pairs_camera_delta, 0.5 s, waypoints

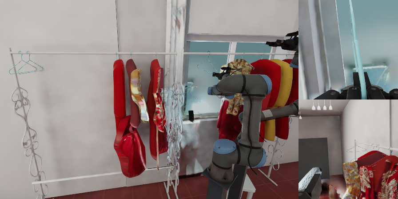R 918 -433 1054, -99 -14 -3, 1 -25 97, 87. L 653 -261 1406, -17 -40 90, 98 2 19, 5. Camera 1781, 0 -96 -28

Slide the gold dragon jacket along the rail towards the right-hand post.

R: position x=+0 y=+0 z=+0 rotation rx=+0.0 ry=-0.1 rz=+0.0 | L: position x=+0 y=+5 z=+3 rotation rx=-0.1 ry=+0.0 rz=+0.0 grip=-4
